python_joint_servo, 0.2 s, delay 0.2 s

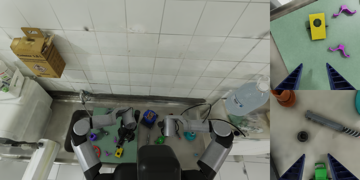R joints -90 -65 84 -125 -77 81 43, 319 -187 41, 18 -19 -97, -74 -67 0, 48. L joints -95 55 -81 -109 109 89 -139, 253 131 77, -34 16 -93, 45 90 -1, 51. Camera 58 50 1170, 48 0 -88, -2 -100 -1
right.servo_j([-1.579, -1.128, 1.463, -2.190, -1.344, 1.417, 0.742])
right.gripper.move(0.048)
left.servo_j([-1.653, 0.953, -1.413, -1.901, 1.897, 1.561, -2.435])
left.gripper.move(0.051)

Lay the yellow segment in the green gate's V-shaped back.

right.servo_j([-1.580, -1.125, 1.461, -2.191, -1.344, 1.419, 0.740])
right.gripper.move(0.049)
left.servo_j([-1.652, 0.981, -1.458, -1.920, 1.926, 1.552, -2.441])
left.gripper.move(0.052)
